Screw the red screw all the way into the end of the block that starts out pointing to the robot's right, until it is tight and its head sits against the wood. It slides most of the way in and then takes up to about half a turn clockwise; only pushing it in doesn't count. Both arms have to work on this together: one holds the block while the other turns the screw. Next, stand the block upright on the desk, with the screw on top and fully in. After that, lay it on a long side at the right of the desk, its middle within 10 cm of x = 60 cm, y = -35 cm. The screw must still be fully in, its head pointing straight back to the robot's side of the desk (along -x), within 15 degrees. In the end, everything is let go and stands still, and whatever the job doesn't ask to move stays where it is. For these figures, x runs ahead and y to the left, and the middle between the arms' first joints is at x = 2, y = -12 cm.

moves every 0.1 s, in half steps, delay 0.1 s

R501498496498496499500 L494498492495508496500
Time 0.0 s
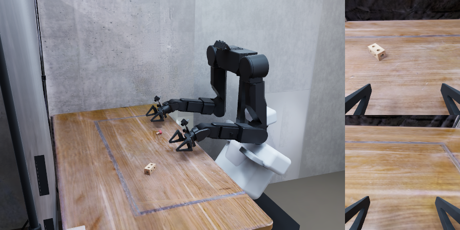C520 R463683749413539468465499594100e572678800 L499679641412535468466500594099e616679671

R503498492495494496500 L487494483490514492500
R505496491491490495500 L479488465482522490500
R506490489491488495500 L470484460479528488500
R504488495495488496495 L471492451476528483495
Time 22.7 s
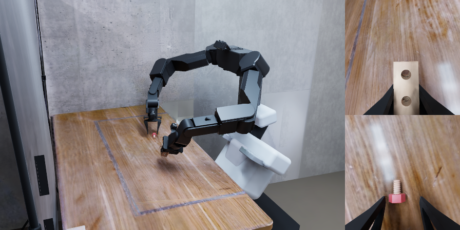C520 R471692706501590456400499496051e483608792 L489681630455567559589536528029e579623605

R515506501463500497500
R510504501461498497500
R511506504462498495500
R504510506463502495500
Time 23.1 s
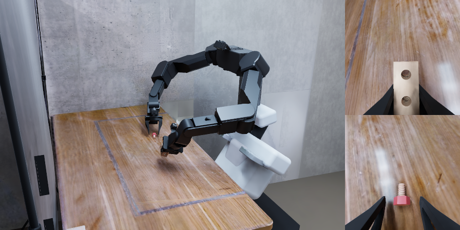C520 R474691706504573432400500494051e486613801 L489681630455567559589536528029e579623605

R497514509465504498495
R497516509465504498495
R497516509473504497500
R497514509482502498500
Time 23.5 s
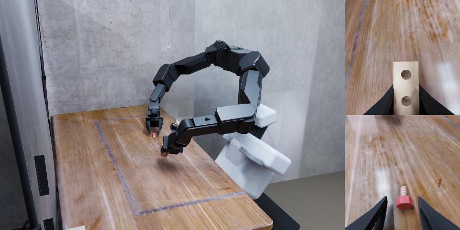C520 R474692706505551414400500495046e489620805 L489681630455567559589536528029e579623605

R496508505490502499500e512524508
R495508502e510518508
R497506501
R499506502
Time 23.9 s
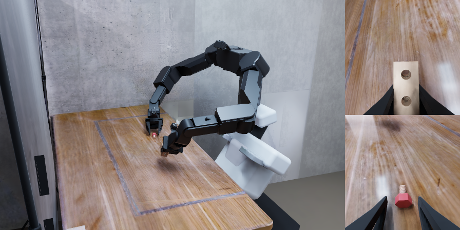C520 R474692706505546411400500495046e490622806 L489681630455567559589536528029e579623605

R499504502
R502504501
R502504501
R502504501
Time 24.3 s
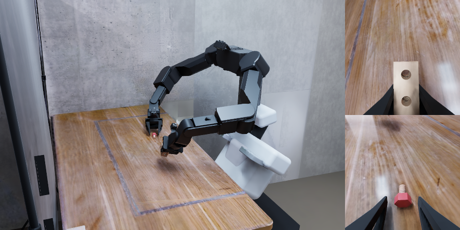C520 R474693706504546411400500495046e491623806 L489681630455567559589536528029e579623605

hold
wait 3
R500502500500494500492
R500502500500488500492
R492500497501492503460
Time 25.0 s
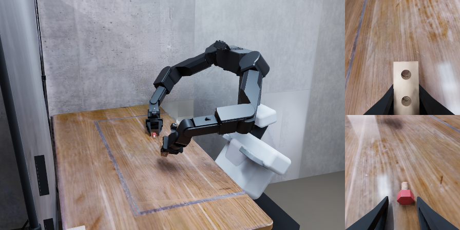C520 R474694708508547412400502492038e491623806 L489681630455567559589536528029e579623605

R493496489501496503463
R501492485499496502478
R505492485
R503492486
